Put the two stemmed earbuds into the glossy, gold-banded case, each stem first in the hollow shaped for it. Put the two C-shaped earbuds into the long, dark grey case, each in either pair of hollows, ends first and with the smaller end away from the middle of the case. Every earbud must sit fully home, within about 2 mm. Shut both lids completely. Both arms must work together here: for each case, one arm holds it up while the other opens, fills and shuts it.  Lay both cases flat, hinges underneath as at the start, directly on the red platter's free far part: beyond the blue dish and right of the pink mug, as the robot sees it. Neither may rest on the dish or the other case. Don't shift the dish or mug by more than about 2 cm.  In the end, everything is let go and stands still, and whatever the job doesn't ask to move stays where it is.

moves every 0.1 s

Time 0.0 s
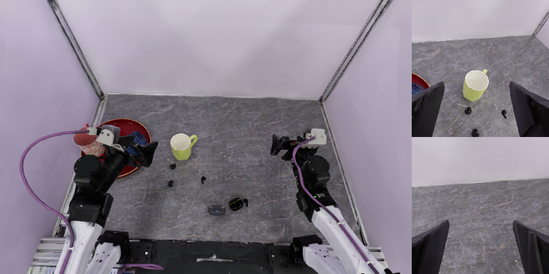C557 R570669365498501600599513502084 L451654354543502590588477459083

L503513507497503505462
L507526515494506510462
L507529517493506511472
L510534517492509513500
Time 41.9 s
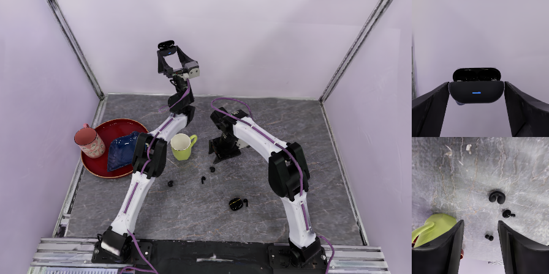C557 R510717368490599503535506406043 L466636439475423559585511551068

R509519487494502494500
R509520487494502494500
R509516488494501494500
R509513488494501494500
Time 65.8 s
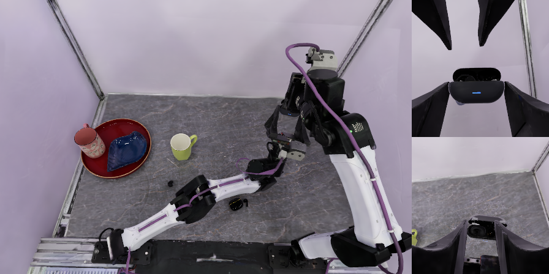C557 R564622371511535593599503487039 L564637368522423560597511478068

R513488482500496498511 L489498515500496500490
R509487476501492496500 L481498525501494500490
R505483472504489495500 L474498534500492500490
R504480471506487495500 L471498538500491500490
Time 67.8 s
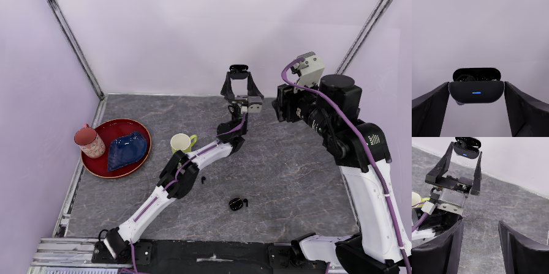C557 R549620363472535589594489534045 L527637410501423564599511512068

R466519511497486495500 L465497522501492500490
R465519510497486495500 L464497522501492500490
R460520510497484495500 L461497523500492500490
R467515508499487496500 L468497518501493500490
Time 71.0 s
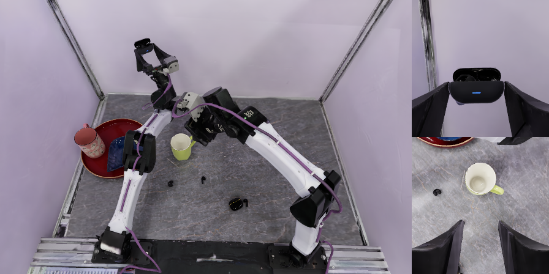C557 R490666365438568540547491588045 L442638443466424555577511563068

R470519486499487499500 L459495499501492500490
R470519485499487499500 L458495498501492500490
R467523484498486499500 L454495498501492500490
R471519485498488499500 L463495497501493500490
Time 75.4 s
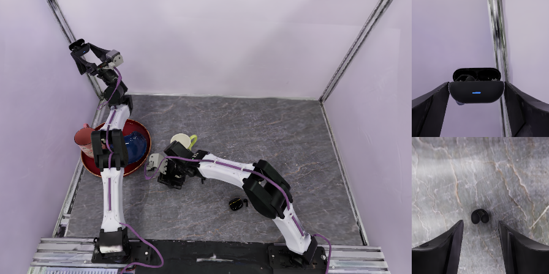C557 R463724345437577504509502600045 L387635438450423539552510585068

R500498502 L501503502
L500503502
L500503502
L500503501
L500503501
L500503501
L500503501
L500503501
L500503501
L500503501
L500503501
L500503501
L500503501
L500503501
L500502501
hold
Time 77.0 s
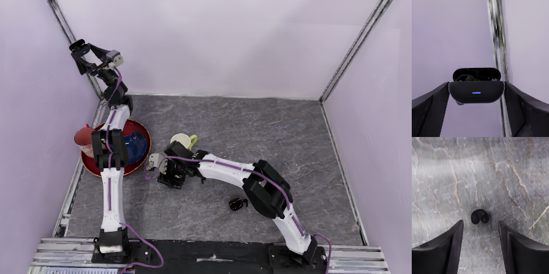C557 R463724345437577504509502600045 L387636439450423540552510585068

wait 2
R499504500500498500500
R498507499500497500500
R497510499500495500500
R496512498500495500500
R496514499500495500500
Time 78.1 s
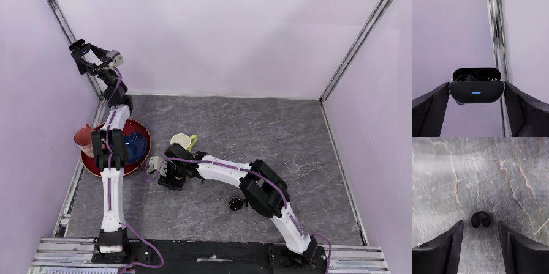C557 R463727345437578502505501600045 L387636439450423540552510585068

R496506500
R498506500
R499507499
R499507499499499500494
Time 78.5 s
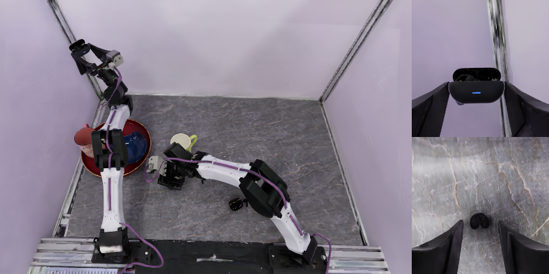C557 R462727345437577503505501600045 L387636439450423540552510585068

R499507499499499500494
R499507499499499500488
R500504499499499500488
R499500499500499500488
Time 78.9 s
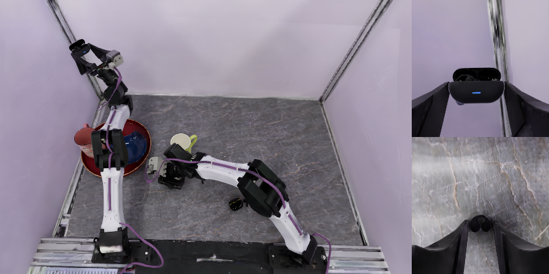C557 R462729345437578502504501600030 L387636439450423540552510585068

R500500499500500500488
R500500499500500500488
R501500501500500500488
R501500500500500500488
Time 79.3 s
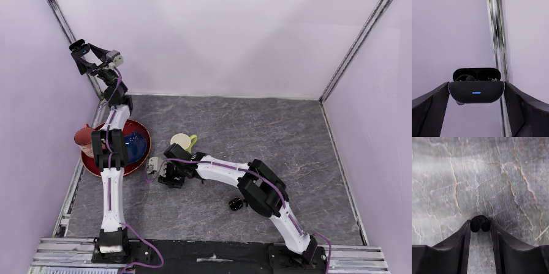C557 R462729345437577501504501600025 L387636439450423540552510585068

R500500500500500500494
R500500499500500500494
R500500500500500500494
R500500500500500500504
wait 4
R500498500
R500496500
R507496494500508500500
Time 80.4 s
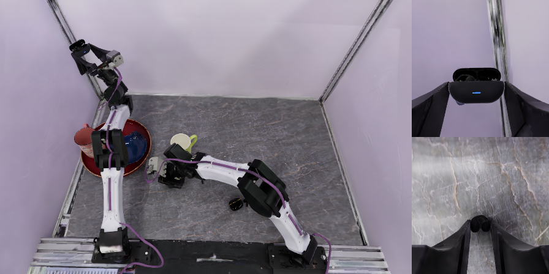C557 R462729345437577501504501600025 L387636439450423540552510585068

R514496488500515500500
R521496483500522499500
R526496479499527498500
R526496480499529498500
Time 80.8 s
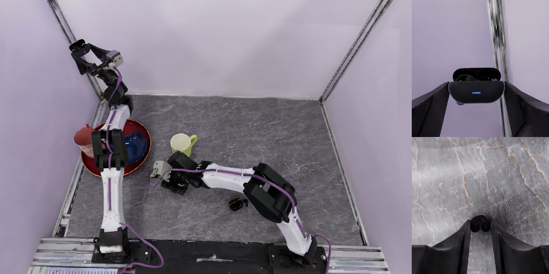C557 R466729339437577511519501598025 L387636439450423540552510585068

R526496482499531499500
R527496485500532499500
R527496485500533499500
R528495486500533499500
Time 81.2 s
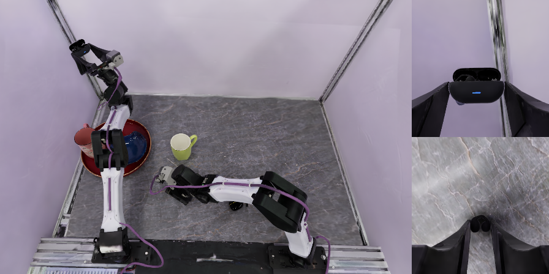C557 R472729332442577526542501591025 L387636439450423540552510585068

R529495486500534499500
R530495486500534499500
R530495487501534499500
R531495486501534499500
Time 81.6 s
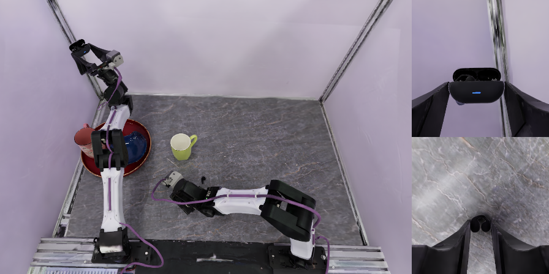C557 R478729326450578539563502577025 L387636439450423540552510585068

R533495487501534499500
R535495486501534499500
R537495487502535498500
R531497493502527498500
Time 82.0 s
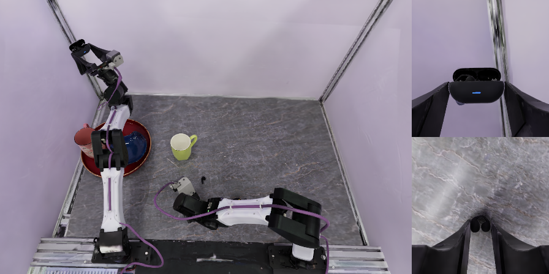C557 R483729319462578549581503559025 L387636439450423540552510585068

R524498500503520498500
R520498506503513498500
R518498506503509497500
R517498505503507496514
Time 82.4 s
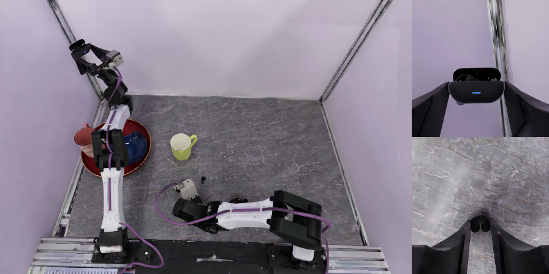C557 R484729318465578552585504552026 L387636439450423540552510585068

R517498505503506496512
R517498505503506496510
R515498505503505496500
R511498504502503497500
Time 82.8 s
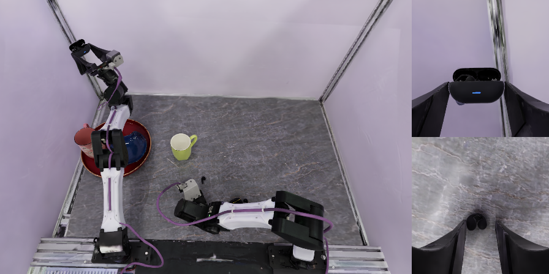C557 R488729318469578555588500548037 L387636439450423540552510585068

R505498503
R501491502
R498485501
R496479501
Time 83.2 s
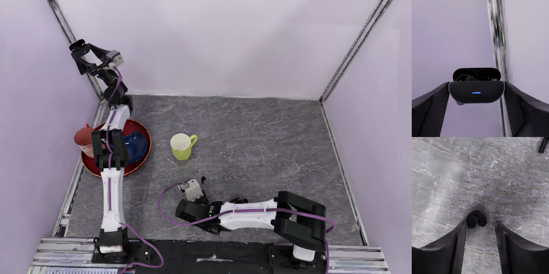C557 R491728318473579555588497547037 L387636439450423540552510585068

R493473502500500503500
R489476503501500504500
R486480504501500505500
R482489505494501502508
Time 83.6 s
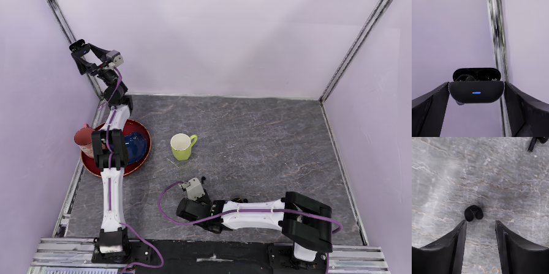C557 R492725318475579555588495547038 L387636439450423540552510585068

R480495506487502498508
R479495506488502499506
R484506504483503496500
R493514498479503493500
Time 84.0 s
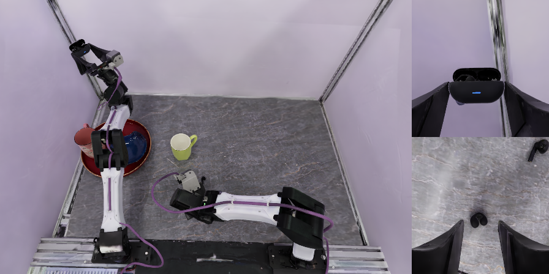C557 R489723321479585549590497543044 L387636439450423540552510585068

R492512497482502494500
R491509497480503495500
R494508495478504494500
R492506495475506494500
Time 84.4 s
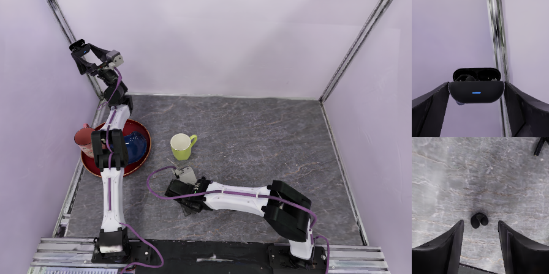C557 R488724322487593536592497539044 L387636439450423540552510585068

R494507496473508493500
R499507493472509493500
R501505490471509493500
R503502489471510493500
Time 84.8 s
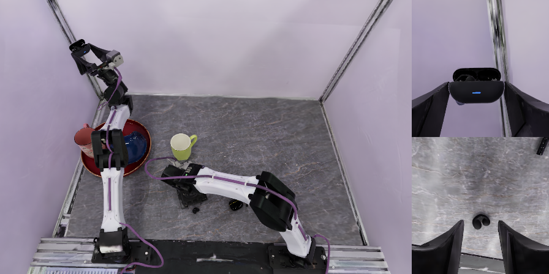C557 R488725323496599516595498530044 L387636439450423540552510585068

R503499488471511493500
R501500489477508495500
R501501488484505497500
R500502488489502499500
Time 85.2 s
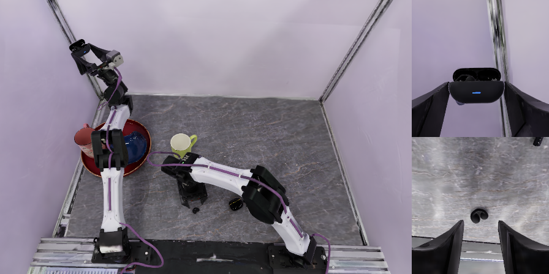C557 R490724323502600500597498523044 L387636439450423540552510585068

R496501491492501501500
R493502493494501502500
R492502495494501502500
R493503497496500502500
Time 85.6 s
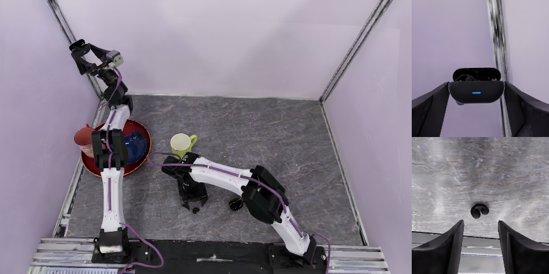C557 R489724321502600496597499522044 L387636439450423540552510585068

R494503499497500501500
R498502499
hold
hold
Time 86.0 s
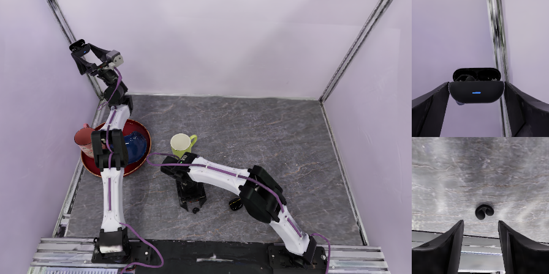C557 R488725320501600494598500522044 L387636439450423540552510585068

R500499502
R500499502
hold
hold
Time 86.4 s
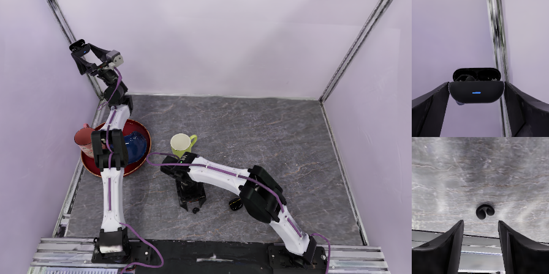C557 R488725320501600494598500522044 L387636439450423540552510585068

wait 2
R502500501500495500500
R502500502500490500500
R502500502500485500500
R502501503501482500500
R503507501500485500500
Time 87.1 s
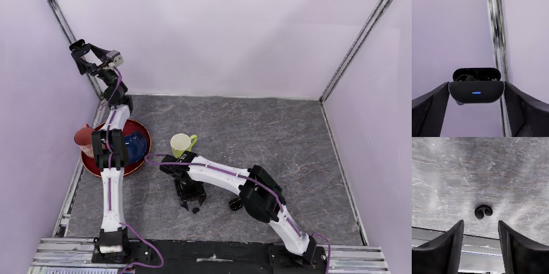C557 R488724321501600494595501532044 L387636439450423540552510585068

R503511500500490499500
R502514500500494499500
R502515499501496499500
R501516499501497500500
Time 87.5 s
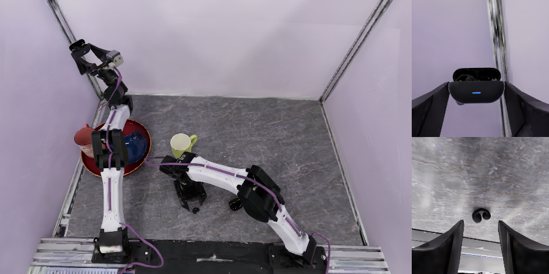C557 R488726322501600493593501537044 L387636439450423540552510585068

R502515499
R503516498
R503516498
R503515498
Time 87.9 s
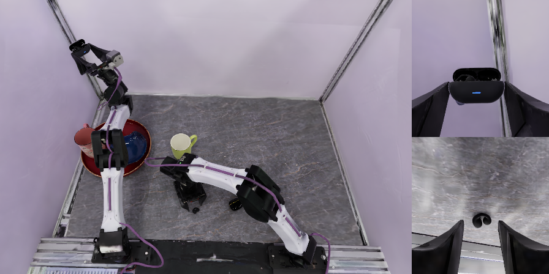C557 R488728322500600494593502537044 L387636439450423540552510585068

R503513498
R503511498
R504510498
R504510498500498498494
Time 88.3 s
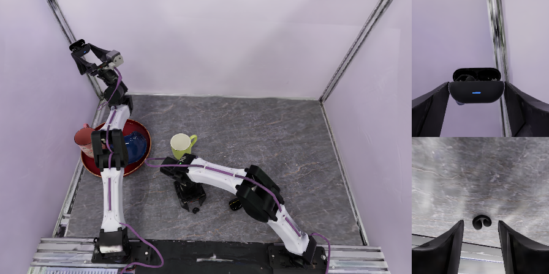C557 R488728322500600494593502537044 L387636439450423540552510585068

R504510498500498498494
R504509498500498498488
R503506498500499499488
R501502499500499499488
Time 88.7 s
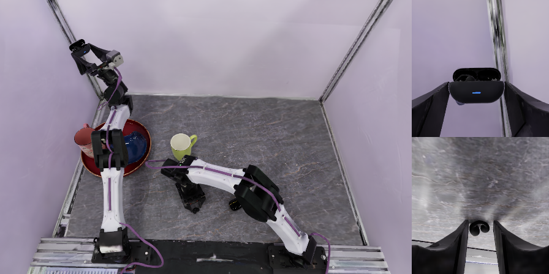C557 R489731321502600494592501538031 L387636439450423540552510585068

R499500499501499500488
R498499499501500500488
R498499500501500500488
R499498501500500500494
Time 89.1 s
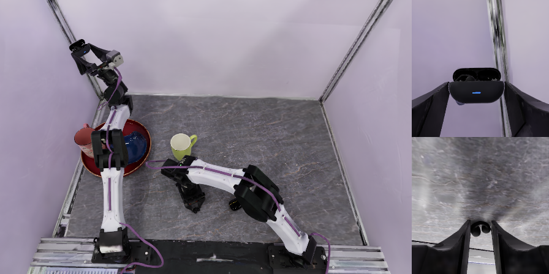C557 R489731321502600494592501539025 L387636439450423540552510585068

R499499501500500500494
R499498501500500500494
R499498500500500500504
R499499501
R499499501
hold
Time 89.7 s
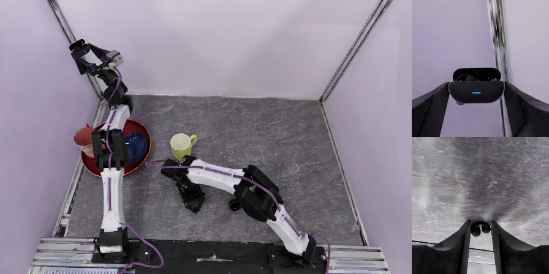C557 R489731321502600494592500539025 L387636439450423540552510585068

hold
hold
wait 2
R499484499
R499469499
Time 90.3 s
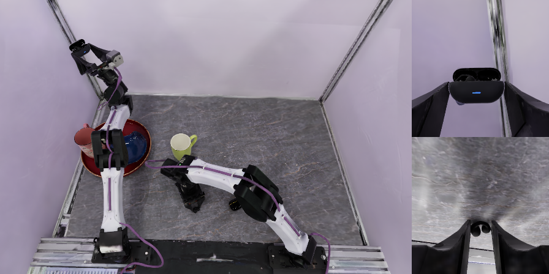C557 R489730322502600494592500539025 L387636439450423540552510585068

R500466499
R503460504502501501500 L509500502500501500490
R508457508503502502500 L517500504500503500490
R507457510503503503500 L520500505500504500490
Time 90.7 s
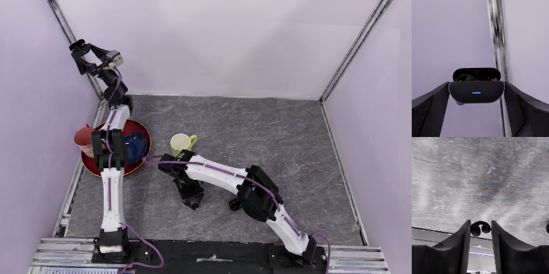C557 R488723323503600495592499539025 L388636439450423540552510585068

R508452519506505506500 L530500507500505500490
R510450529509507508500 L540500509500507500490
R513449537511508509500 L547500511500508500490
R514449540513508510500 L551500510500509500490
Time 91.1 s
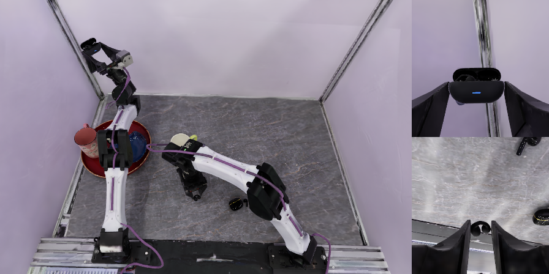C557 R491713330499600501594501533025 L399636441453423543558510581068

R515451539513508510500 L550500509500509500490
R516453538514508510500 L549502508499509500490
R511462528511506508500 L534502505499506500490
R512462528512506508500 L534502504499506500490
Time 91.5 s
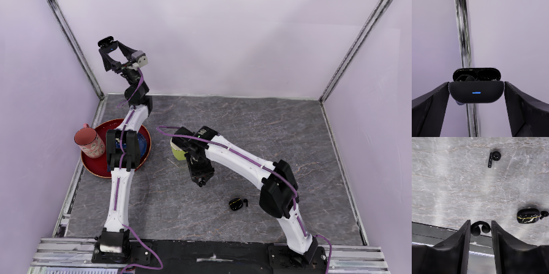C557 R495704339494599510596503526025 L413636443457423547565510576068

R513460529512506508500 L537502504499506500490
R516456533514507509500 L544502504499508500490
R513460528512506509500 L533502503499506500490
R515457529513506509500 L539502502499507500490
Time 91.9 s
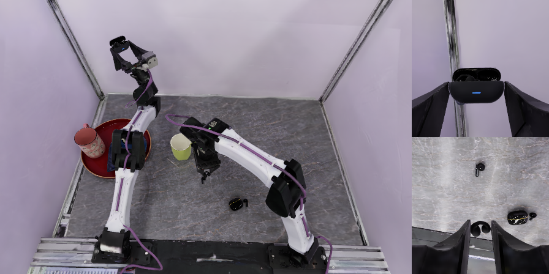C557 R500698346493598518598504521025 L424636443460423550569510571068

R515456529514506509500 L541503502499507500490
R518453532516507509500 L547502501499508501490
R514459527514506508500 L533503501499506500490
R516457527515507509500 L538503500499507500490
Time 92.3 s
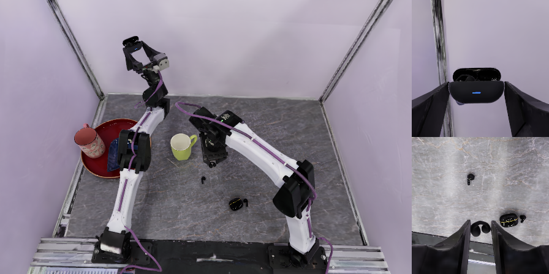C557 R505692352491596525599505515025 L434635443463423552574510567068

R517455527516507509500 L540502499499507500490
R522452529517508509500 L547503498499508501490
R518459525515507508500 L534503499499506501490
R519458524515507507500 L538503497499507501490
